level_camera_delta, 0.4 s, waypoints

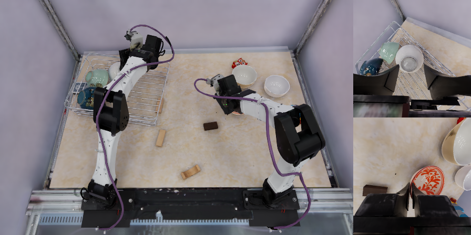R 197 904 548, -3 83 56, 85 -28 45, 6. L -240 816 718, -67 47 57, 73 32 60, 71. Camera 957, -3 88 48, 100 3 0

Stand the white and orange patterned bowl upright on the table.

R501503499499501500494 L498499497498499502499
